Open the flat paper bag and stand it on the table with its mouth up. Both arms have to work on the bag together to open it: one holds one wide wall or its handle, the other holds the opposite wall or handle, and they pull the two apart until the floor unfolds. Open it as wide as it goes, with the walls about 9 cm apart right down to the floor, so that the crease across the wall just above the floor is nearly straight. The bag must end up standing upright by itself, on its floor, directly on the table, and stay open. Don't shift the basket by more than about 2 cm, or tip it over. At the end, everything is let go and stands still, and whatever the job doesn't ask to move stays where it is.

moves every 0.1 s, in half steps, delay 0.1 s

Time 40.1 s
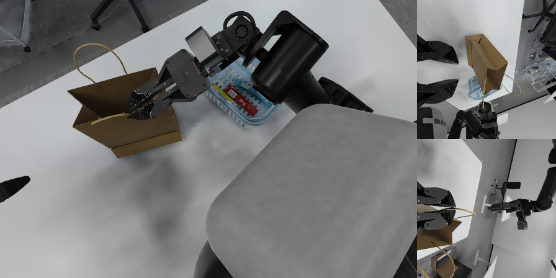C580 R459627283416530455448479583003e577652284 L413628253560558555569428501030e419562160

R504506493
R506514485
R509516478
R509512473e531500500
R510508471e531498505
R509508482
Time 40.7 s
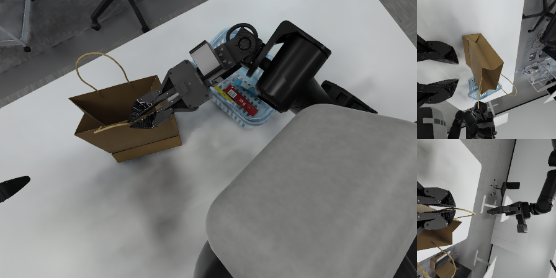C580 R461628279416530455449479583003e581653283 L413628253560558555569428501030e419562160

R507506481
R507508477
R510510471e524500497
R507508481e523498503
R507508481
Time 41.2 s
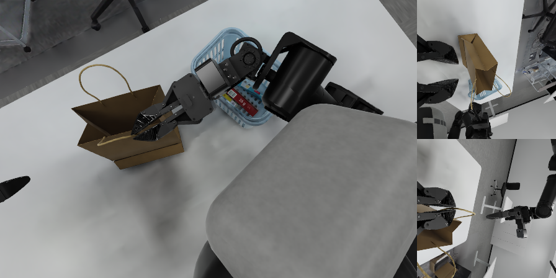C580 R462629273416530455448478583003e584653283 L413628253560558555569428501030e419562160

R507508477
R510508471
R507508481
R505506489500502500540
R503506495500502500540e515496506
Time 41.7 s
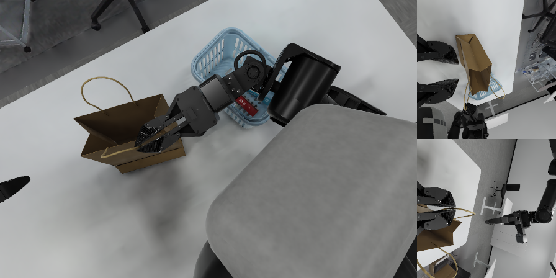C580 R464630267416530455448478583006e587654281 L413628253560558555569428501030e419562160

R503504495500500500540e512494511
R503502499501500498530
R509494505500500500518
R515490510502500501509
R531476523
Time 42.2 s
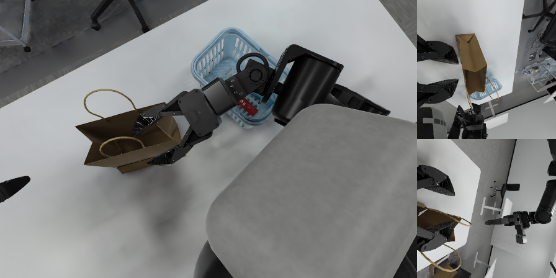C580 R466629267416530455448478583056e589653283 L413628253560558555569428501030e419562160

R544462527
R558448536
R566440543
R558446541
R544454536
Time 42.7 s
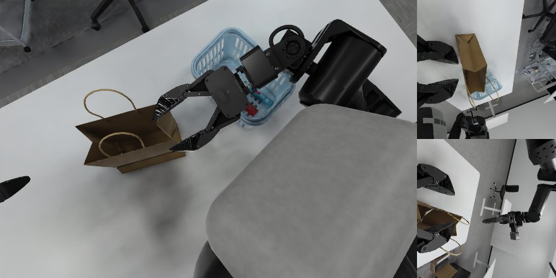C580 R478619273416530454448479582056e591651286 L413628253560558555569428501030e419562160

R523476521
R508490511
hold
hold
R501502503
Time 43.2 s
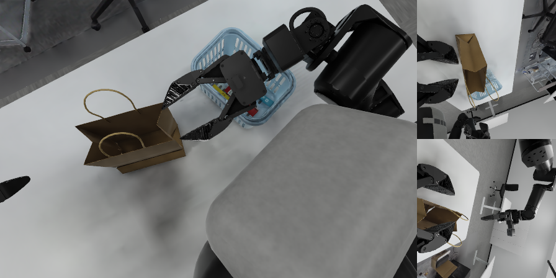C580 R483614276416530456449478583056e592650288 L413628253560558555569428501030e419562160

R501502503
hold
hold
hold
hold
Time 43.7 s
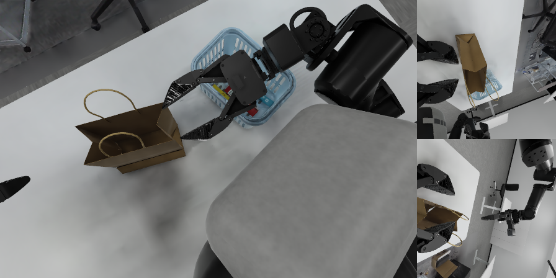C580 R483614276416530456449478583056e592650288 L413628253560558555569428501030e419562160

hold
hold
hold
hold
hold
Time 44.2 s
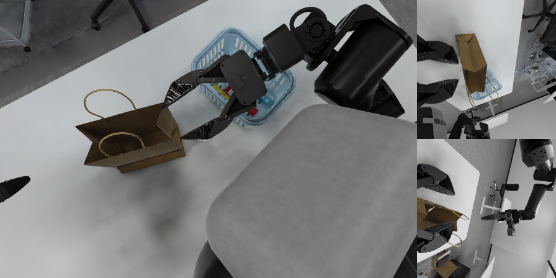C580 R483614276416530456449478583056e592650288 L413628253560558555569428501030e419562160

done
